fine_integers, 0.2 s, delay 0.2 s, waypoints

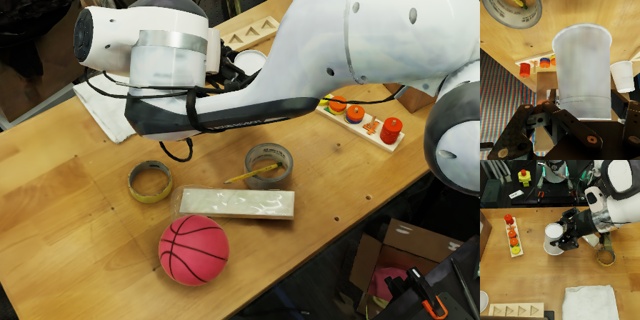R 618 15 191, -4 -77 -63, 100 -8 4, 70. Camera 95 401 876, 46 -32 -83, -57 -82 0
61822,1475,19057,17741,16070,-8080,6999

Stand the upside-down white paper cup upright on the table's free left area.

61211,1990,20228,17876,16429,-8337,6900
